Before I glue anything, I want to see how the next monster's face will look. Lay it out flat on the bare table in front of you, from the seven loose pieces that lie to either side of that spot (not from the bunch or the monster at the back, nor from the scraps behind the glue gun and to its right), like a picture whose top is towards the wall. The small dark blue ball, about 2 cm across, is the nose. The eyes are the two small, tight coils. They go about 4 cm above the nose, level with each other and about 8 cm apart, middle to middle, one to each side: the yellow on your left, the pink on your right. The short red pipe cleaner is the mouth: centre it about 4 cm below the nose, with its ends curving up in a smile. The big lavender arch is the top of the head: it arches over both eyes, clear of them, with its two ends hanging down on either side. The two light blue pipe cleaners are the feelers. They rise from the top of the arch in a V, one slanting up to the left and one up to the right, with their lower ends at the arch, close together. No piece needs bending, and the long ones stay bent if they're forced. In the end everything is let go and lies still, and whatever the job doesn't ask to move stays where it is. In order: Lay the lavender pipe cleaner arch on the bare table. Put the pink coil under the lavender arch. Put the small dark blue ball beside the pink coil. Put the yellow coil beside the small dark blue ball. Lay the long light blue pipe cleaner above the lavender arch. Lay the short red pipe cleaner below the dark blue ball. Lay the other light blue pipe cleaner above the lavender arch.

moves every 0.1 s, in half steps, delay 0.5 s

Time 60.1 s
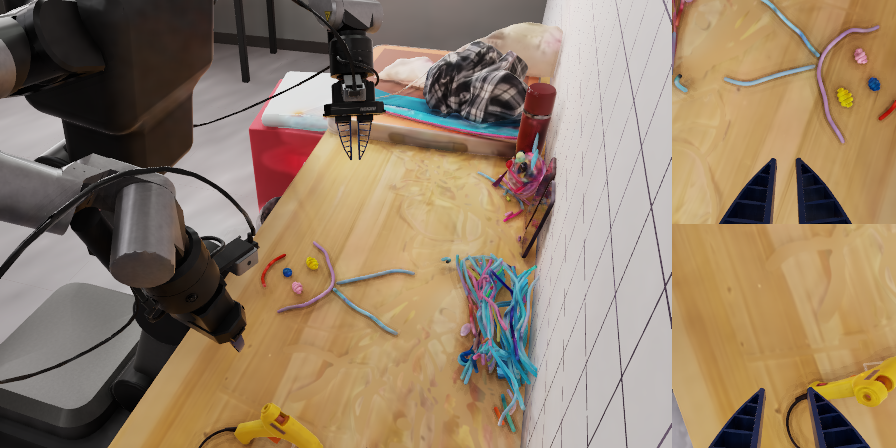C537 R462671398519594528582500442029e396566370 L510659510504584446400500493013e474578600

hold
hold
hold
hold
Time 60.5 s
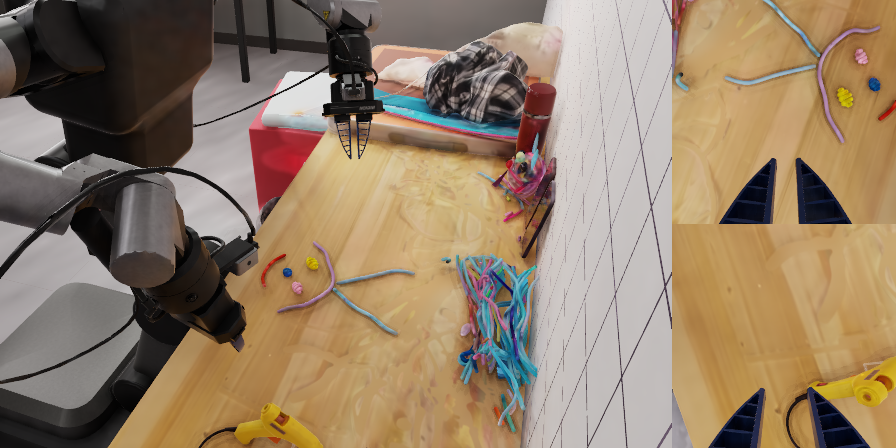C537 R462671398519594528582500442029e396566370 L510659511505584446400500492013e473577600

hold
hold
hold
hold
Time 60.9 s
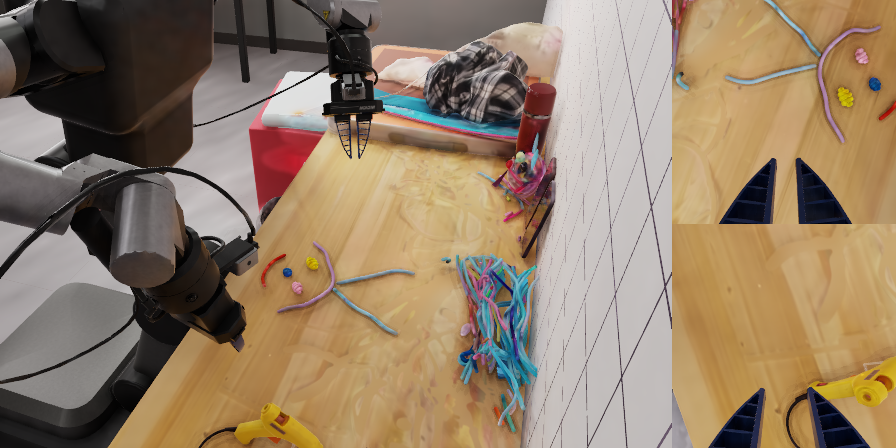C537 R462671398519594528582500442029e396566370 L510659511505584446400500492013e473577600

hold
hold
hold
hold
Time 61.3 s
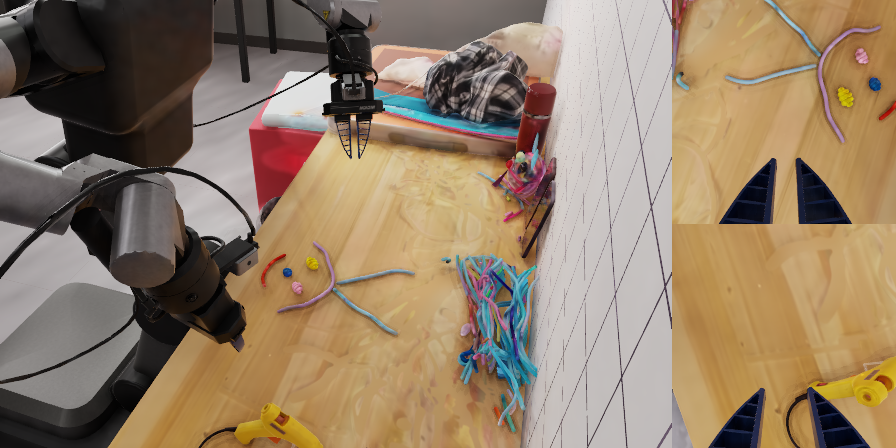C537 R462671398519594528582500442029e396566370 L510659511505584446400500492013e473577600

done
